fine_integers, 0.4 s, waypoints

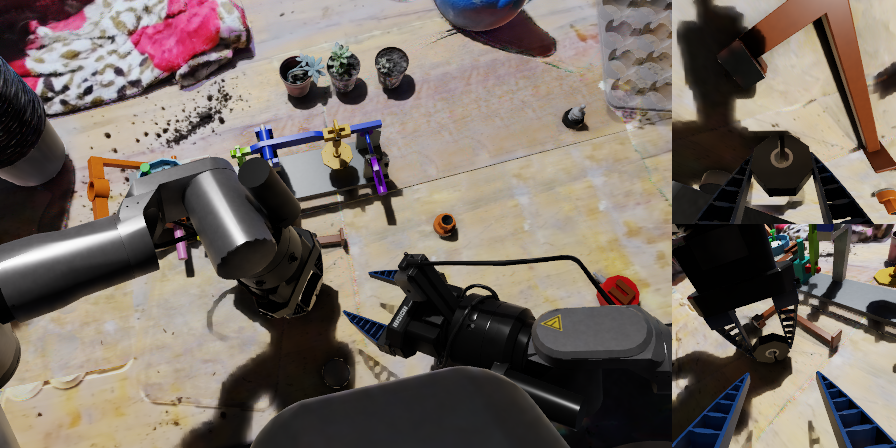R 278 -76 73, 51 67 -53, 70 -69 -20, 65. L 309 -5 32, -15 -23 -96, 83 -56 1, 52. Camera 144 -7 841, 30 -6 -95, -21 -98 0
27759,-7610,7298,-22321,-7948,-10931,6520,30919,-467,3234,26398,13939,-3618,5204

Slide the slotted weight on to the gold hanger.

28339,-8425,7829,-22766,-6638,-10313,5420,30898,-359,5843,26471,13763,-3473,1041
